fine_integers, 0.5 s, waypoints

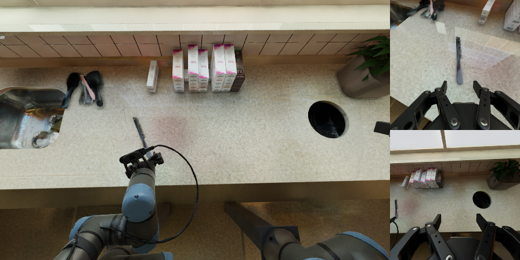R 374 -370 439, 52 1 -86, -1 -100 -2, 88. L 369 238 53, 49 21 -85, 39 -92 0, 70. Camera 289 40 728, 28 -2 -96, -2 -100 1
37411,-36986,43863,-30136,283,-8410,8760,36909,23797,5341,-28583,-5776,-8198,7016

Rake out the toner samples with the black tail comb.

37411,-36986,43863,-30136,283,-8410,8760,39098,24468,1685,-28584,-5789,-8182,5521
